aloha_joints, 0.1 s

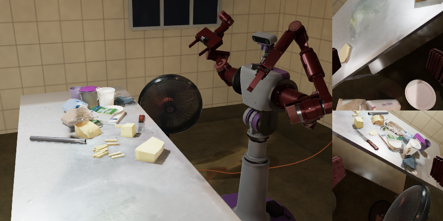R joints 142 21 -45 -116 129 111 16, 168 -482 385, 85 2 -53, 26 -89 39, 92. L joints -35 51 -42 -111 -101 128 -35, 363 380 393, 65 2 -76, -48 -77 -42, 92. Base. Camera 1215 1501 789, -37 -86 -34, -92 39 0
[-0.608, 0.895, -0.729, -1.940, -1.759, 2.234, -0.606, 1.00, 2.477, 0.360, -0.780, -2.023, 2.249, 1.942, 0.275, 1.00, 0.000, 0.000, 0.000]

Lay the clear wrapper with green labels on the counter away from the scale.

[-0.608, 0.895, -0.729, -1.940, -1.759, 2.234, -0.606, 1.00, 2.477, 0.360, -0.780, -2.023, 2.249, 1.942, 0.275, 1.00, 0.009, 0.003, 0.001]
